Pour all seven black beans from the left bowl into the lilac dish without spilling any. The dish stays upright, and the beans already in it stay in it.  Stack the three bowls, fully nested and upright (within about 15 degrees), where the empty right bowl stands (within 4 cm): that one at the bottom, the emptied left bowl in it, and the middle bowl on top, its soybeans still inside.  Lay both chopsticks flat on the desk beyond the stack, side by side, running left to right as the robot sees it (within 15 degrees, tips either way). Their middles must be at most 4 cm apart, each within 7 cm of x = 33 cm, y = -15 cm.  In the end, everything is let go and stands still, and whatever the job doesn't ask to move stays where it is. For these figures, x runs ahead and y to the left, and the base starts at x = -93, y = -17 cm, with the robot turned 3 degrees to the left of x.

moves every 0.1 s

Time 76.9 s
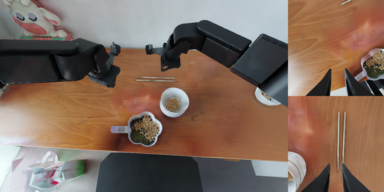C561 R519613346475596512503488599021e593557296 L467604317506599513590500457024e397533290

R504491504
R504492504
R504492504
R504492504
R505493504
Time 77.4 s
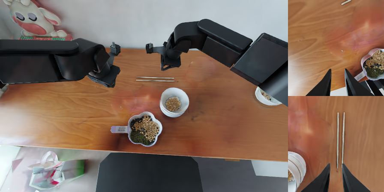C561 R520612346474596512504488599021e593557296 L467604317506599513590500457024e397533290

R504495503
R502497501
hold
hold
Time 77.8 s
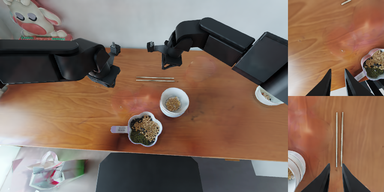C561 R520611347474596513504488599021e594556296 L467604317506599513590500457024e397533290

hold
hold
hold
hold
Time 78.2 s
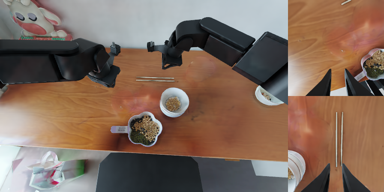C561 R520611347474596513504488599021e594556296 L467604317506599513590500457024e397533290

hold
hold
hold
hold
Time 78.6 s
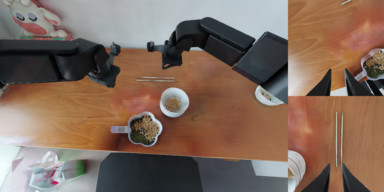C561 R520611347474596513504488599021e594556296 L467604317506599513590500457024e397533290

hold
hold
hold
hold
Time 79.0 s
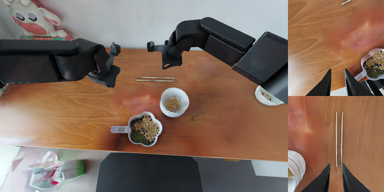C561 R520611347474596513504488599021e594556296 L467604317506599513590500457024e397533290

done
